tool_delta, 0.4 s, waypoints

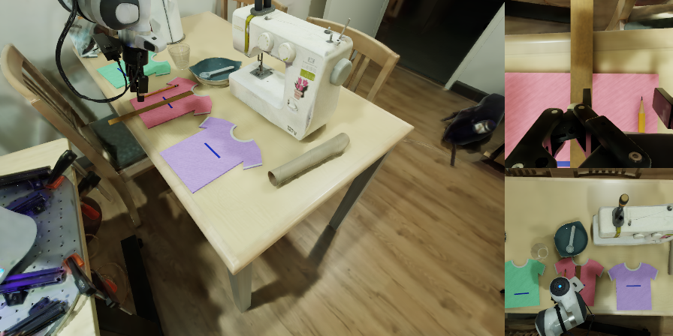R -393 507 727, -25 95 -17, -59 -1 81, 63. Camera 552, 1 78 62, 100 -1 0

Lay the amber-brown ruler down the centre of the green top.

R576461537502466501507
